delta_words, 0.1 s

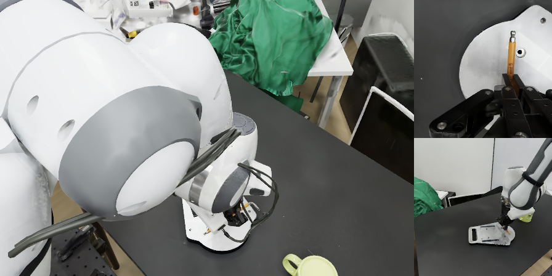R 41 819 434, -4 100 -3, -61 0 79, 7. Camera 876, 0 76 65, 100 0 0

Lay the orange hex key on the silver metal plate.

R left 36 up 5 near 31 tipaway 2 ccw 8 tipright 2 close 7
